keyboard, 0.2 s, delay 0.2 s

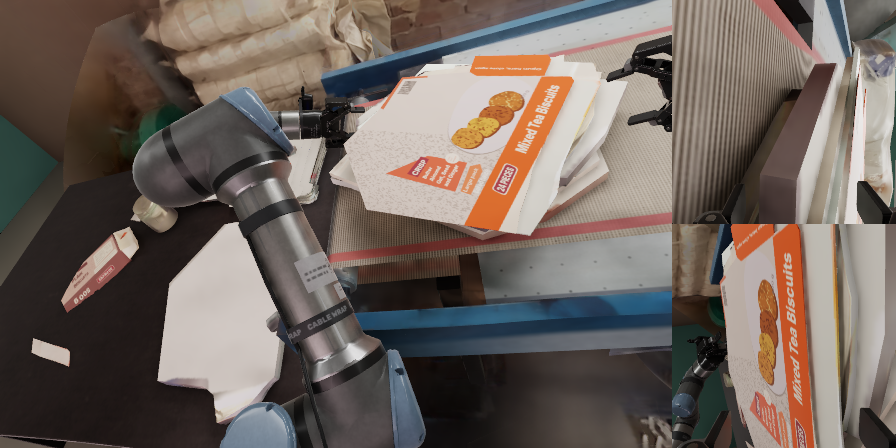R 307 529 583, -74 47 48, 34 88 -34, 88. L -166 643 891, 92 37 9, 37 -93 4, 77. Camera 899, -27 73 63, 94 35 0

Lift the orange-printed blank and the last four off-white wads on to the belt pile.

R> r6 L> a6 r12 z10
